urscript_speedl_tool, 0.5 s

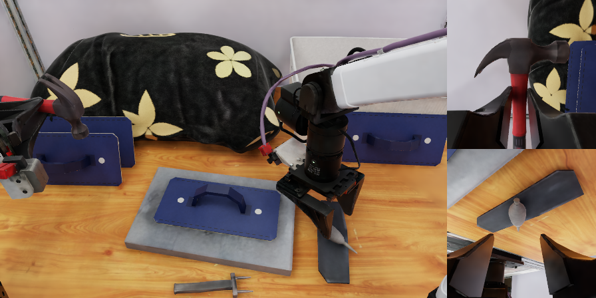R 188 491 362, 6 99 -8, 72 1 69, 65. L -306 312 449, 69 1 73, 1 100 -2, 22. Camera 549, -1 67 75, 100 2 0

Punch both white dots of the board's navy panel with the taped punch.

speedl(in_tool([-0.003, 0.003, 0.044, 0.00, 0.09, 0.01]), a=5) # right
rq_move(66) # right
speedl(in_tool([0.000, 0.000, 0.000, 0.00, 0.00, 0.00]), a=5) # left
rq_move(255) # left
